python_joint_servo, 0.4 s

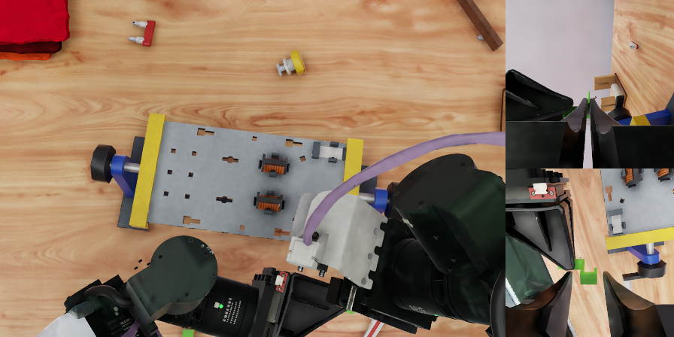R joints 41 70 70 -62 -17 -28, 176 -109 204, 14 52 -84, 96 -29 -2, 33. L joints -55 89 34 38 50 104, 148 -89 173, -26 -95 -18, 6 17 -98, 2. Camera 148 -1 755, 24 0 -97, 0 -100 0
right.servo_j([0.714, 1.230, 1.215, -1.082, -0.303, -0.489])
right.gripper.move(0.033)
left.servo_j([-0.957, 1.548, 0.586, 0.670, 0.864, 1.823])
left.gripper.move(0.002)

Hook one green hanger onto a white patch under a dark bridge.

right.servo_j([0.734, 1.233, 1.212, -1.064, -0.263, -0.465])
left.gripper.move(0.000)
